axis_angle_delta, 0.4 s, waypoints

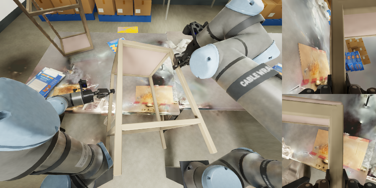R 477 -191 1003, 19 31 -93, 24 -93 -26, 21. L 456 159 819, 37 -90 -22, -24 -32 92, 21. Camera 66 0 1428, 52 -2 -86, -2 -100 1

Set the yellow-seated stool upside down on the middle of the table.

right position: 1.2 0.2 0.0; rotation: 0.53 0.31 -0.79 4.2; gripper: 0.0
left position: 3.0 0.4 1.0; rotation: 0.30 0.15 -0.94 1.7; gripper: 0.0
